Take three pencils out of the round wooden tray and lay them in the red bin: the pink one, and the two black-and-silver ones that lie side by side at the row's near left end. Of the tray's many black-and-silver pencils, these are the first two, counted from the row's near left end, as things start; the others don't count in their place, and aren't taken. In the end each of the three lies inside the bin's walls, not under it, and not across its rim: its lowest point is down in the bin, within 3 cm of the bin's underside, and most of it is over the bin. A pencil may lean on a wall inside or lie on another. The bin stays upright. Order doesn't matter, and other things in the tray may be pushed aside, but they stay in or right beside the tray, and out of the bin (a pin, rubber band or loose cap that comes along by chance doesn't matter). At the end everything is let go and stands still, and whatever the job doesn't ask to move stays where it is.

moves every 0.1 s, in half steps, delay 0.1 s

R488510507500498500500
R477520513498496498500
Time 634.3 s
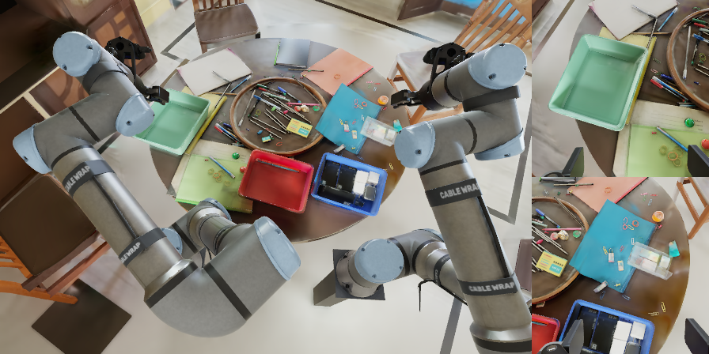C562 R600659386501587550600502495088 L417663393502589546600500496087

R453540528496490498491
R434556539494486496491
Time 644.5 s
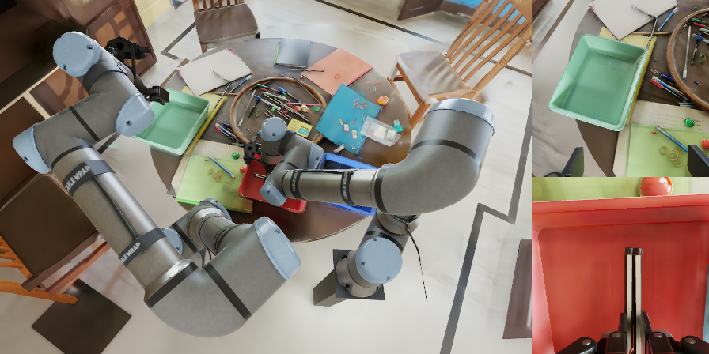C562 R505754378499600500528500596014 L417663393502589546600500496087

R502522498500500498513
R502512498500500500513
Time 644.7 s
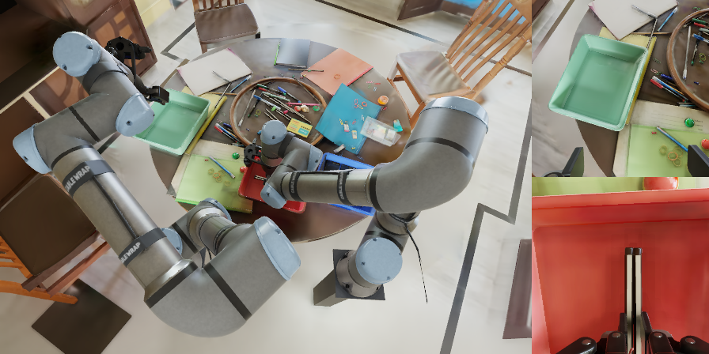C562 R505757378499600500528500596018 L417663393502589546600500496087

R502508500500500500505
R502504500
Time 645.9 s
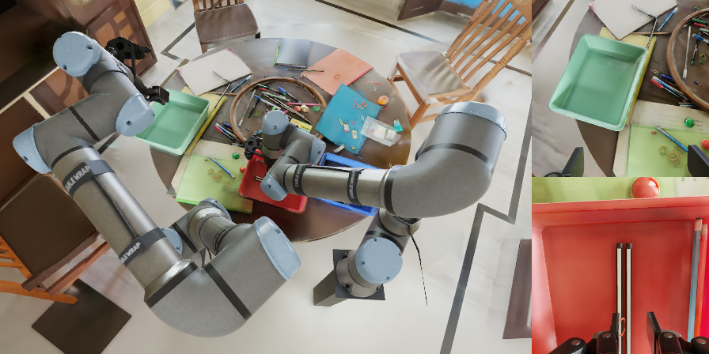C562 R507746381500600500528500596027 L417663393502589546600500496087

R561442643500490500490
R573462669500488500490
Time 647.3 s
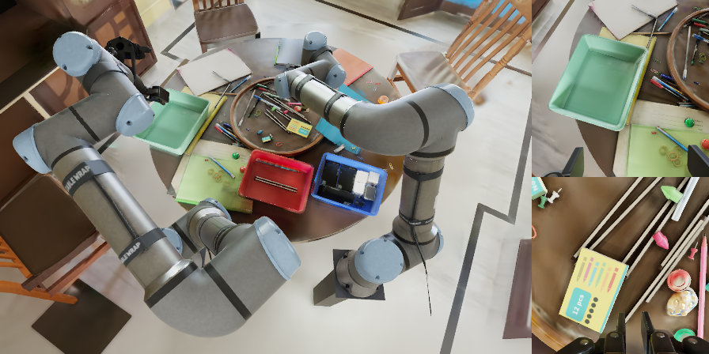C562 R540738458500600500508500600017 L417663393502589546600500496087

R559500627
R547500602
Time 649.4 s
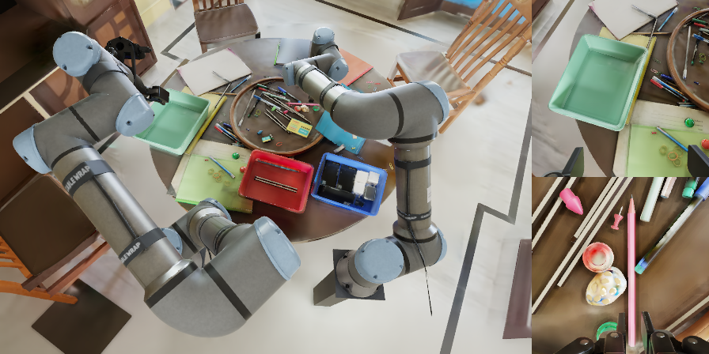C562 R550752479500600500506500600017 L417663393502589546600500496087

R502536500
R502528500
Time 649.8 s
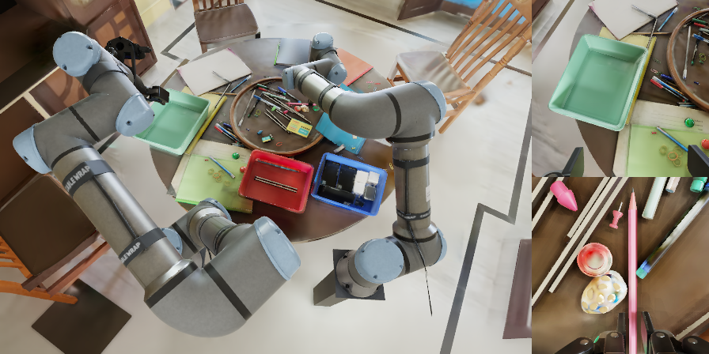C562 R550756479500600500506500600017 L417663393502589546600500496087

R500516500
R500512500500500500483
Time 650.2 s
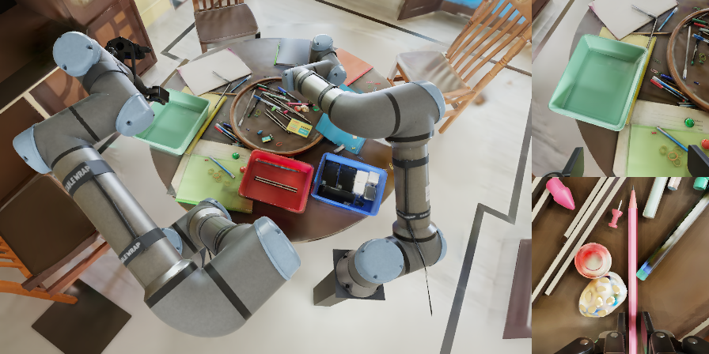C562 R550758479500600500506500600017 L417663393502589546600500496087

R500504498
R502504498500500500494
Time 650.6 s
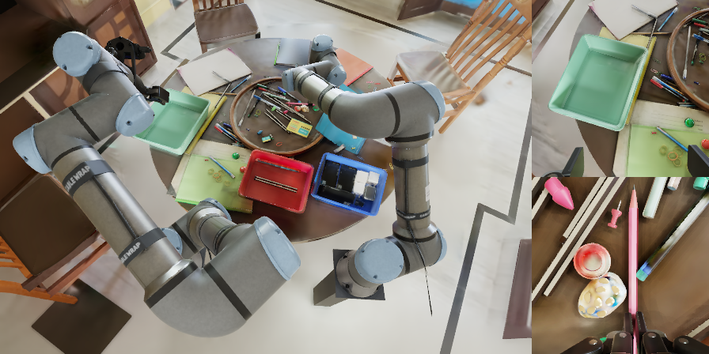C562 R550758479500600500506500600006 L417663393502589546600500496087

R502504498
R502504498
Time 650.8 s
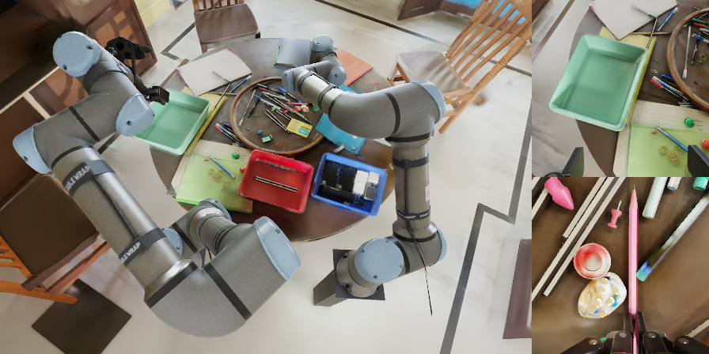C562 R550758479500600500506500600006 L417663393502589546600500496087

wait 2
R502488498
R502472498
R500442498
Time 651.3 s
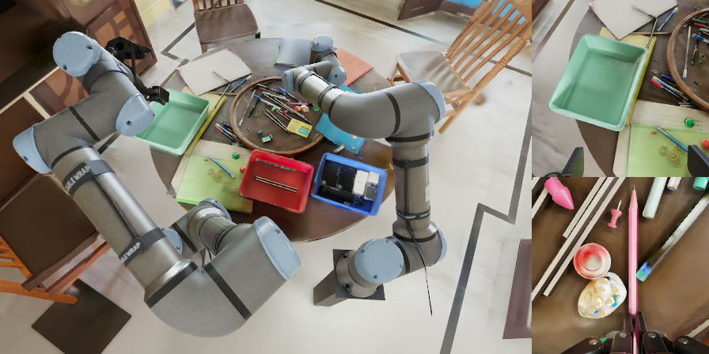C562 R550758479500600500506500600006 L417663393502589546600500496087

R500414500
R498400498
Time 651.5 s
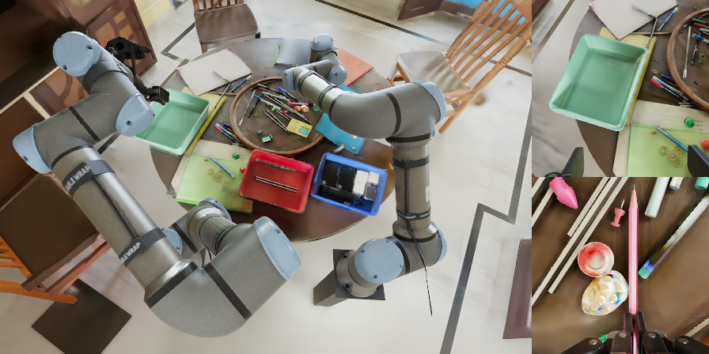C562 R550756478500600499506501600006 L417663393502589546600500496087

R496398492
R491410482
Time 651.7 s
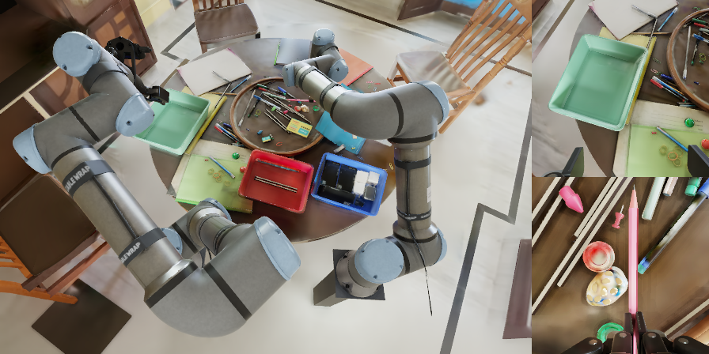C562 R550751478500600500506500600006 L417663393502589546600500496087

R487422473
R484440463
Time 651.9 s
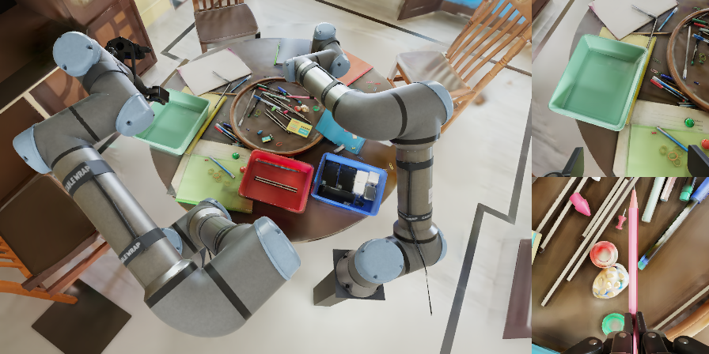C562 R550745477500600500506500600006 L417663393502589546600500496087

R482456457
R486472463
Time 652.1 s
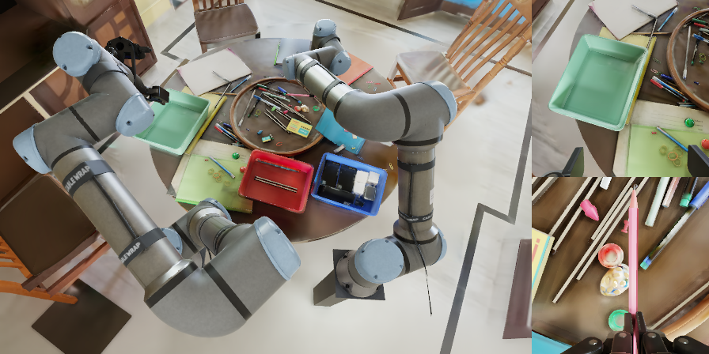C562 R549741476500600500506500600006 L417663393502589546600500496087

R489482475
R493490486
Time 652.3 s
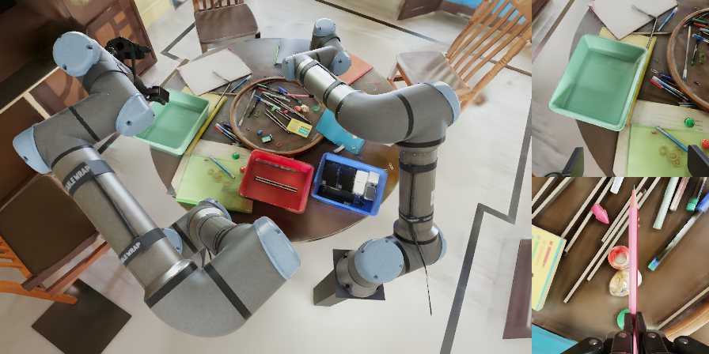C562 R548740473500600500506500600006 L417663393502589546600500496087

R496494494
R498494496
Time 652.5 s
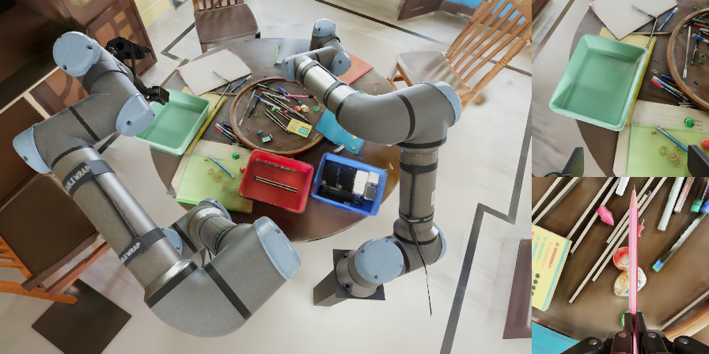C562 R548739472500600500506500600006 L417663393502589546600500496087

R498496498
R498496500
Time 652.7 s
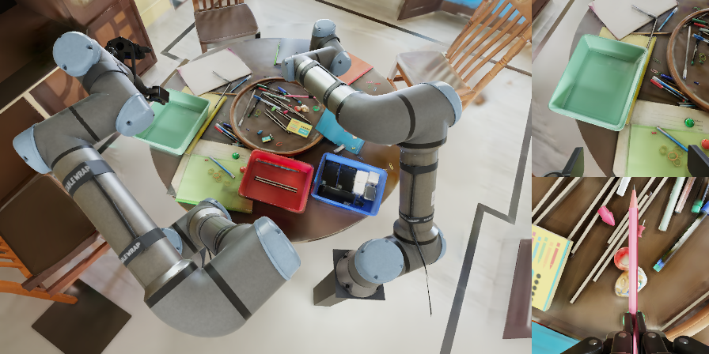C562 R548739472500600500506500600006 L417663393502589546600500496087

hold
hold
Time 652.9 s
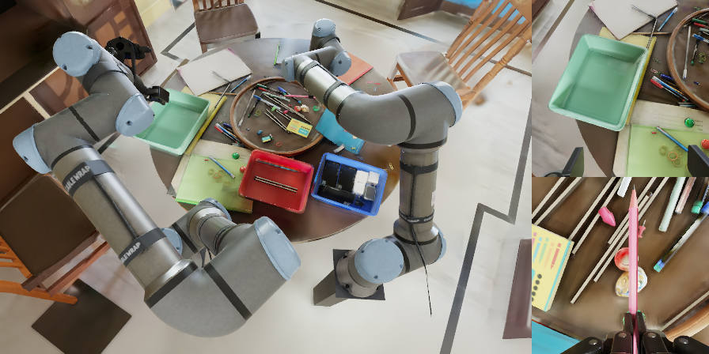C562 R547739472500600500506500600006 L417663393502589546600500496087

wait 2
R495500484
R490500468
R483500435500504500494
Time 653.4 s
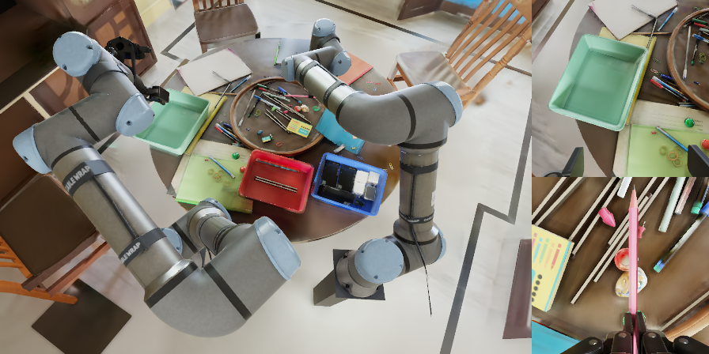C562 R547738471500600500506500600006 L417663393502589546600500496087

R475502407500506500494
R465502370500510500494
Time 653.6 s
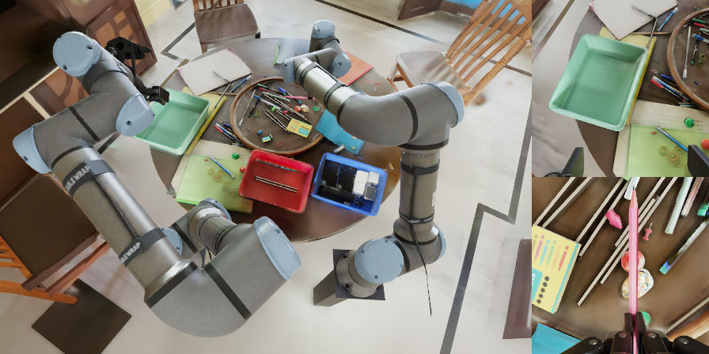C562 R546738468500600500506500600006 L417663393502589546600500496087

R456502340500514500494
R448502314498518500494
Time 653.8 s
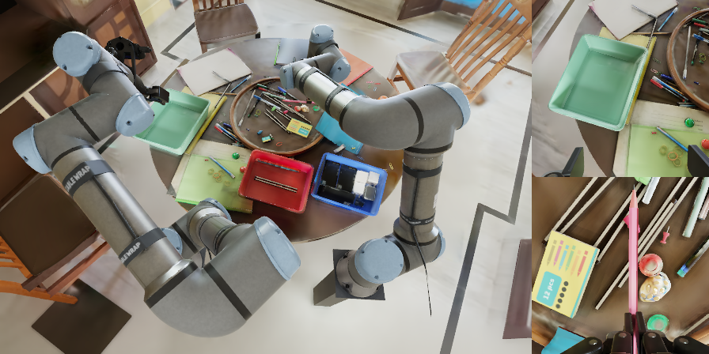C562 R544738461500600500508500600006 L417663393502589546600500496087

R444502299498522500494
R443502287498522500494
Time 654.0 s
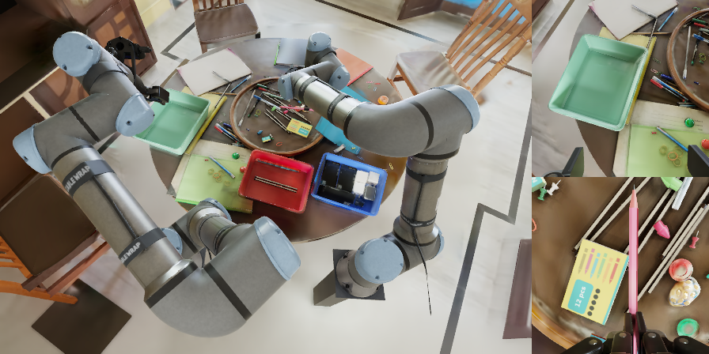C562 R541738451500600500512500599006 L417663393502589546600500496087

R441504283500524500494
R441504279500522500494
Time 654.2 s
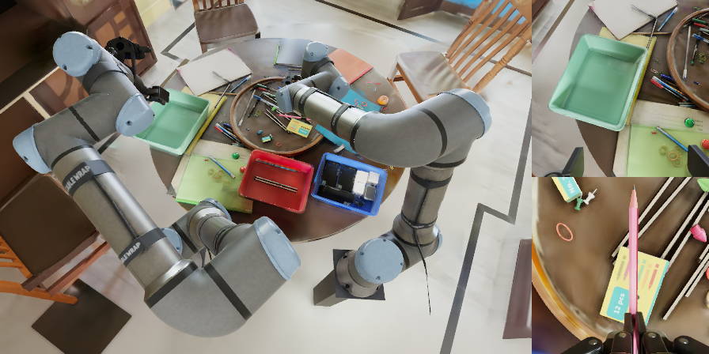C562 R537738438500600500516500599006 L417663393502589546600500496087

R441504279500522500494
R443508283500518500494
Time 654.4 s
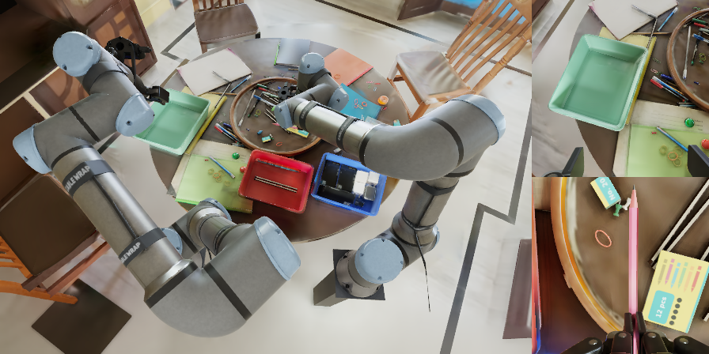C562 R533738425500600500521500598006 L417663393502589546600500496087

R445512289500514500494
R452526310500508500494
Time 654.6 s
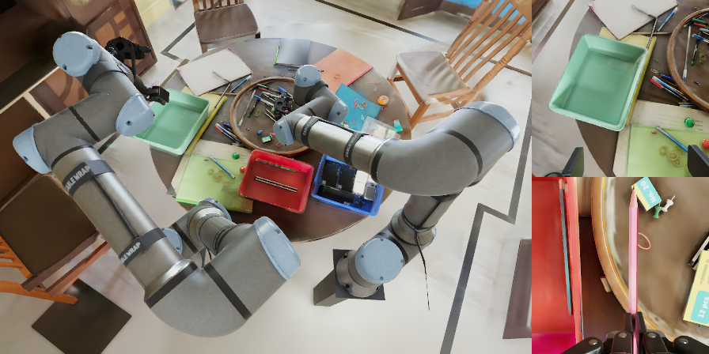C562 R530738412500600500525500597006 L417663393502589546600500496087

R457538330
R467562362
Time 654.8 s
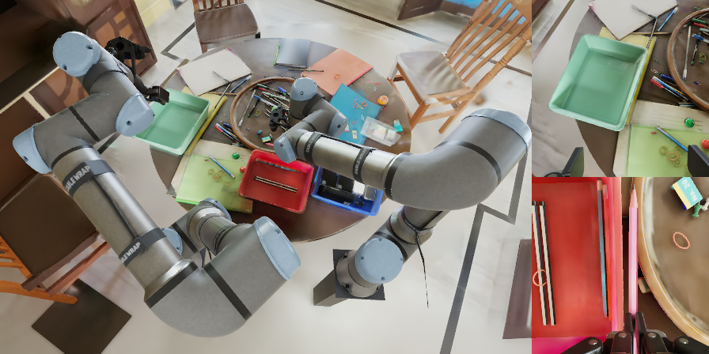C562 R526739400499600500527500596006 L417663393502589546600500496087

R474580389
R482590423
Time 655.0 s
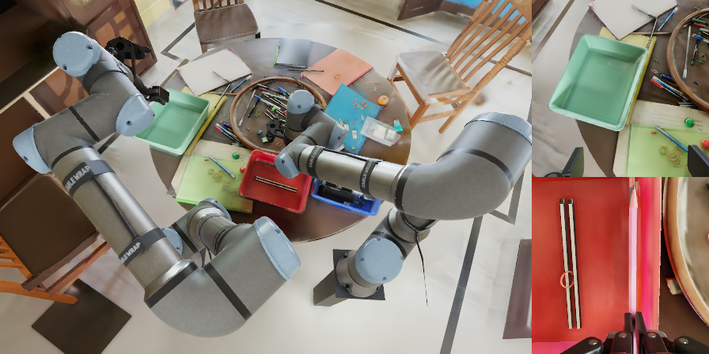C562 R524742391499600500528500596006 L417663393502589546600500496087

R489596450
R496586470
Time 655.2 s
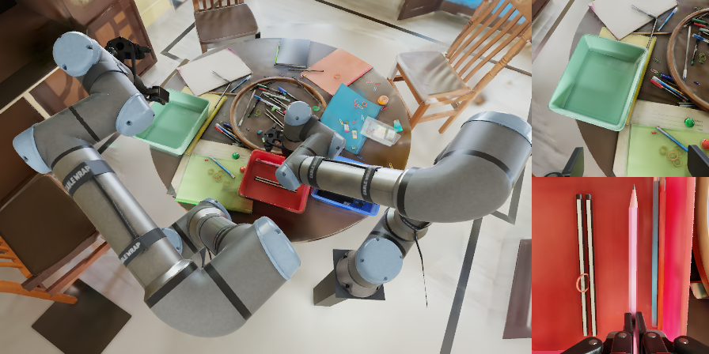C562 R522747386499600500528500596006 L417663393502589546600500496087

R499576484
R501554490498500498514
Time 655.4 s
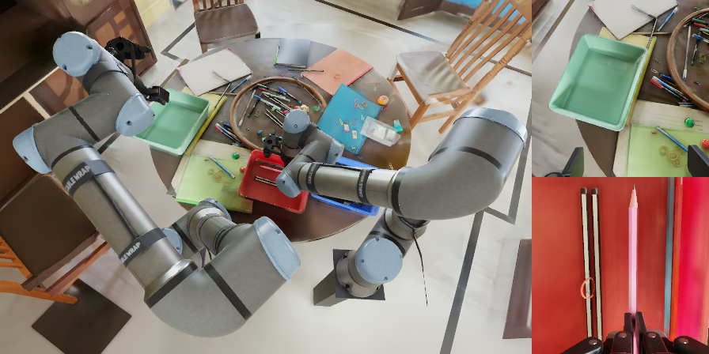C562 R522752384499600500528500596006 L417663393502589546600500496087

R502536494498500498513
R502522496498500498513
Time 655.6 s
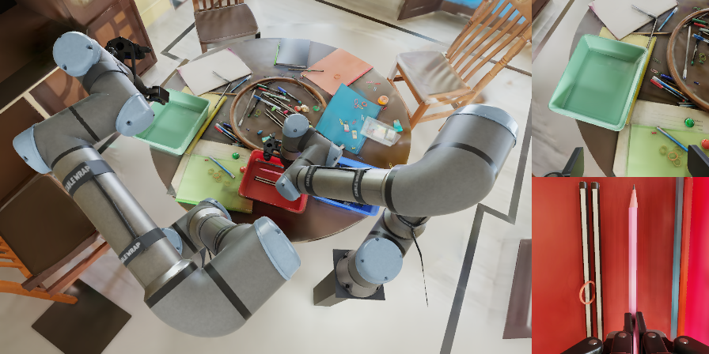C562 R522756383499600500528500596006 L417663393502589546600500496087

R502514498500500500513
R502508498
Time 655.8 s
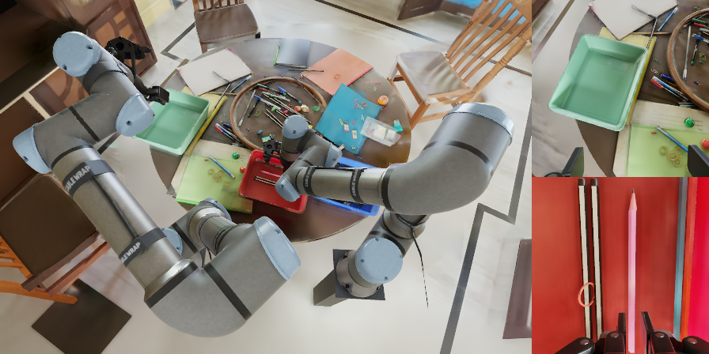C562 R522757383500600500528500596018 L417663393502589546600500496087

R502506498
hold
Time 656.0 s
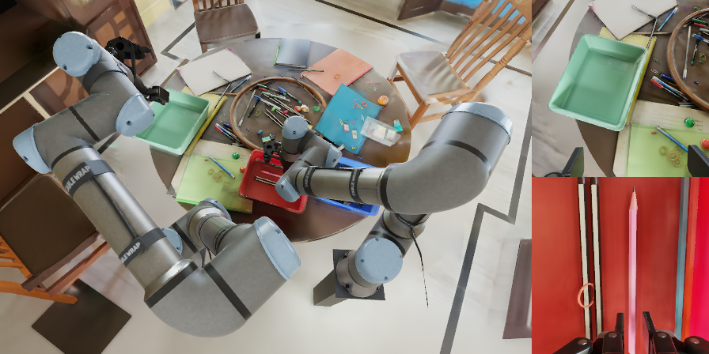C562 R522758383500600500528500596019 L417663393502589546600500496087

hold
hold
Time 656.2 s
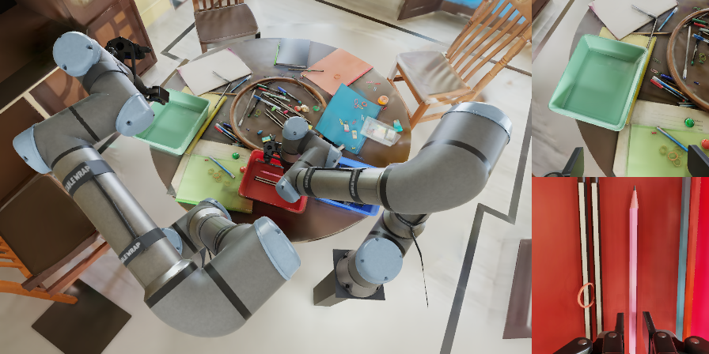C562 R522758383499600500528500596019 L417663393502589546600500496087

R500482500
R500464500
R500432502
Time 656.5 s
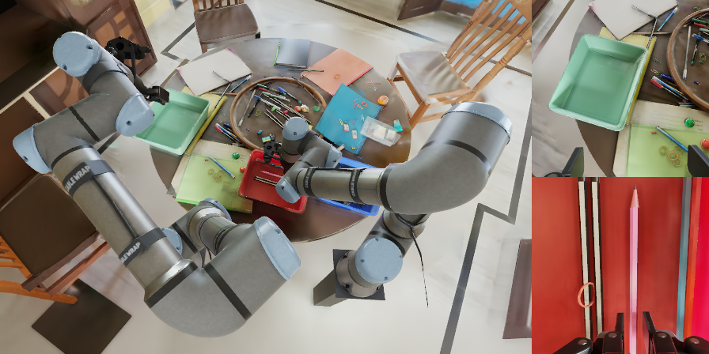C562 R522758383500600500528500596019 L417663393502589546600500496087

R498402502
R496370502500500500540
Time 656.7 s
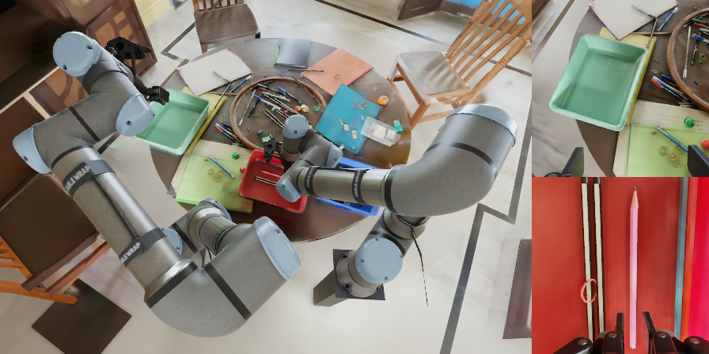C562 R522755383500600500528500596019 L417663393502589546600500496087

R496346500500500500540
R492342498500500500540
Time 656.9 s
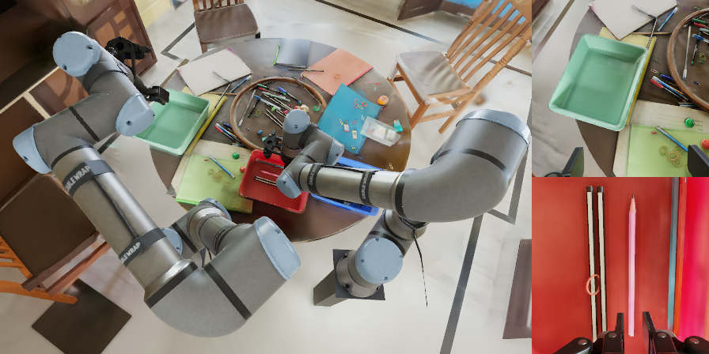C562 R522748383500600500528500596019 L417663393502589546600500496087

R488346495500500500540
R486370493500500500540
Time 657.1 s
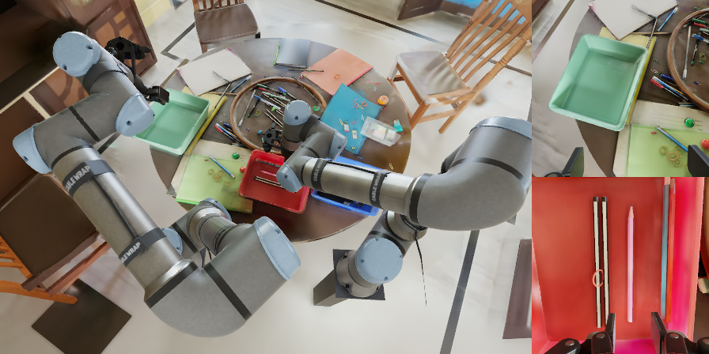C562 R522739383500600500528500596042 L417663393502589546600500496087

R486394493500500500538
R490426495500500500529
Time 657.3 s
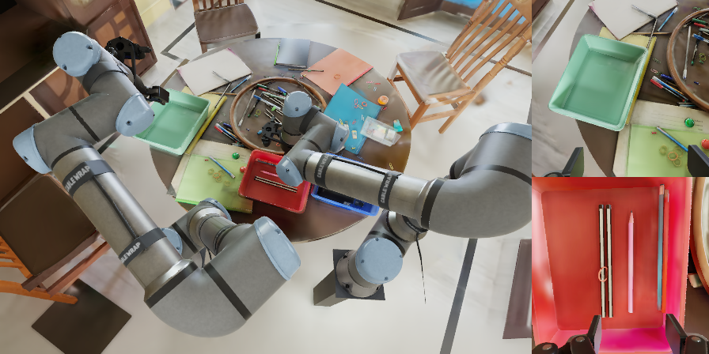C562 R521731382500600500528500596060 L417663393502589546600500496087

R492454496500500500528
R496472498500500500514
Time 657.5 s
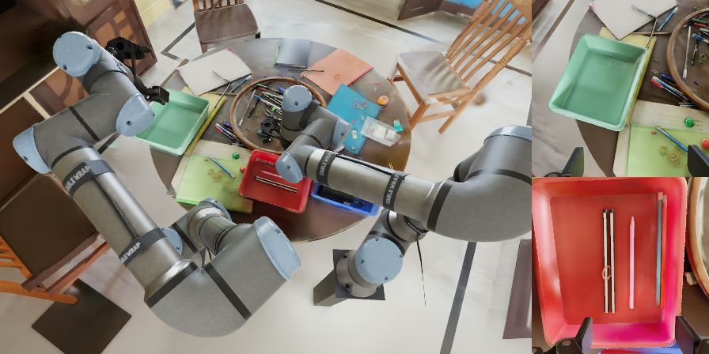C562 R520726382500600500528500596080 L417663393502589546600500496087

R498484500
R498490500
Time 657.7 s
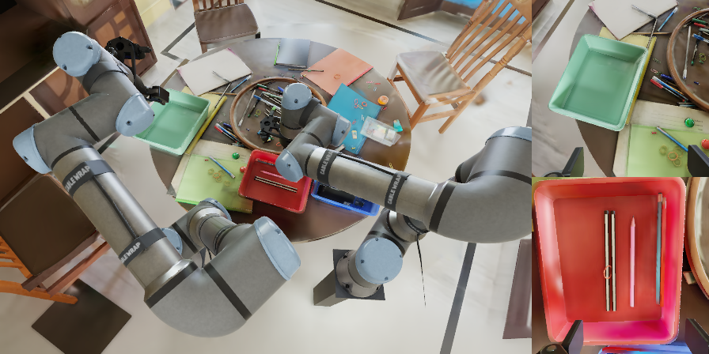C562 R520724382500600500528500596088 L417663393502589546600500496087

R498494500
R498496500
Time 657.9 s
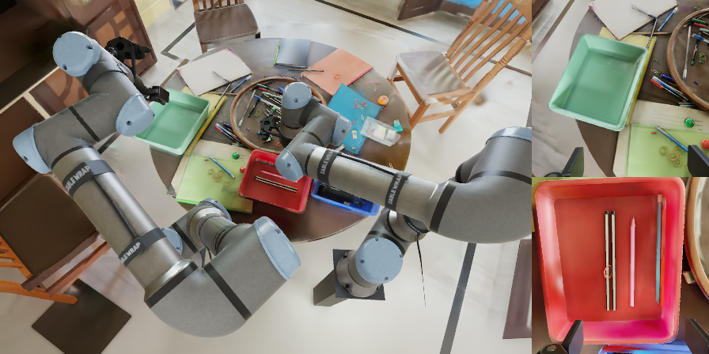C562 R520724382500600500528500596088 L417663393502589546600500496087

hold
hold
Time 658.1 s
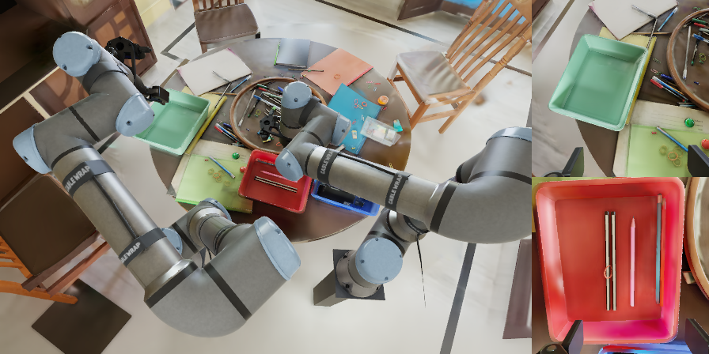C562 R520723382500600500528500596088 L417663393502589546600500496087

hold
hold
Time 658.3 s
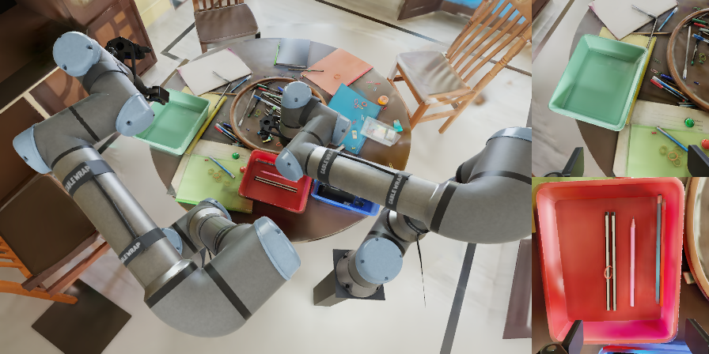C562 R520723382500600500528500596088 L417663393502589546600500496087

hold
hold
